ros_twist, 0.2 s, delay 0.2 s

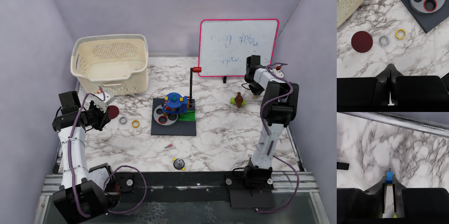R 451 -443 51, 16 -70 -70, -97 -23 0, 12. L 233 296 176, 58 -46 -67, -62 -79 0, 0. Camera -168 55 940, 49 -1 -87, -1 -100 1

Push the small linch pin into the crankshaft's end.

right_twist: {linear: {x: 0.000, y: -0.002, z: 0.000}, angular: {x: 0.00, y: 0.00, z: 0.00}}
right_gripper: {position: 0.000}
left_twist: {linear: {x: 0.000, y: 0.000, z: 0.000}, angular: {x: 0.00, y: 0.00, z: 0.00}}
left_gripper: {position: 0.000}
